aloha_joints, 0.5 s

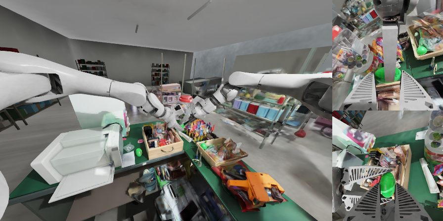R joints 62 -48 -110 -77 114 -63 21, 607 -81 215, 16 62 -77, 53 -71 -46, 38. L joints -63 44 114 -120 -83 35 11, 611 -67 205, 55 -52 -66, -83 -34 -44, 70. Base. Camera 53 24 566, 91 2 -41, 4 -100 4
[-1.106, 0.767, 1.987, -2.101, -1.448, 0.606, 0.198, 0.59, 1.076, -0.836, -1.924, -1.350, 1.991, -1.098, 0.360, 0.32, 0.000, 0.000, 0.000]

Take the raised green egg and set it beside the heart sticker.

[-1.106, 0.767, 1.987, -2.101, -1.448, 0.606, 0.198, 0.55, 1.076, -0.834, -1.924, -1.347, 1.992, -1.098, 0.363, 0.50, 0.000, 0.000, 0.000]
